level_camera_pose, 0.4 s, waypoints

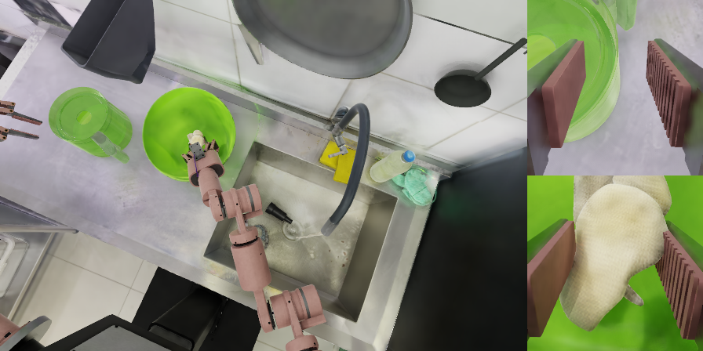R -194 832 273, -30 70 65, 90 -3 44, 39. L -585 697 270, 61 79 -4, -5 -1 -100, 31. Camera 1175, 0 98 21, 100 0 0
R451708318470570565590497544039 L354674318561579496495499400031

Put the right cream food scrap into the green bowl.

R448716322470570565589497545056 L354674318561580496495499400033
